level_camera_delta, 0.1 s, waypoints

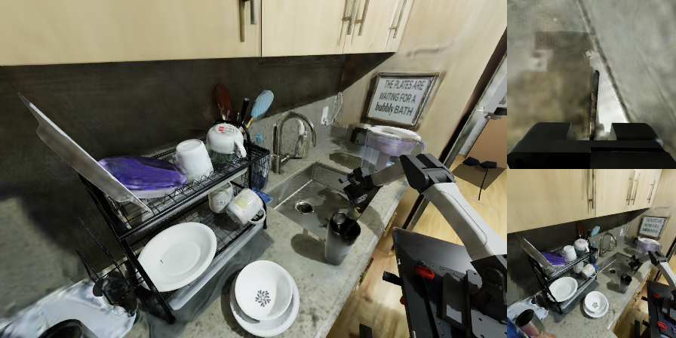R 534 714 793, -4 83 56, 89 -22 39, 12. Camera 730, -1 51 86, 100 2 0

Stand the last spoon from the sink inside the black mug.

R500500500499499500488
